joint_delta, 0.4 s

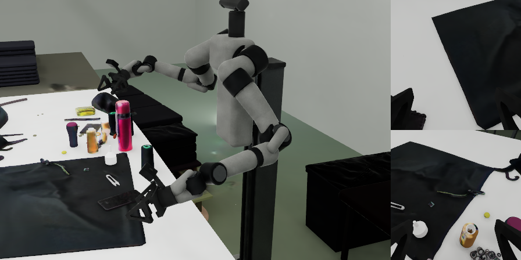R joints 30 48 58 -113 35 29 -67, 449 -471 292, 78 46 -42, 50 -86 0, 89. L joints 21 42 28 -105 25 15 -50, 518 389 166, 78 -46 -42, -50 -86 0, 89. Torso joints 699. Base. Camera 746 1528 824, -32 -88 -34, -94 34 0

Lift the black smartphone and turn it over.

L500507496500492494498500 B503502500
